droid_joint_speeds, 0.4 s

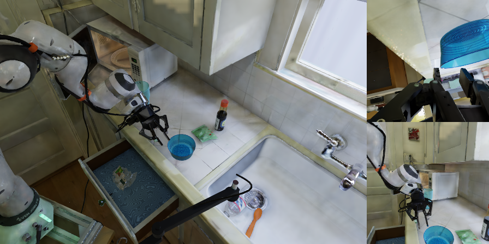R joints -24 16 6 -126 -67 112 155, 428 -344 78, -32 -78 -54, 84 -50 22, 32. Camera -113 -658 827, 64 27 -72, 40 -92 1

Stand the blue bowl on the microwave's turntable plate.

[-0.03, 0.04, -0.11, -0.02, -0.10, 0.12, 0.03, 0.63]
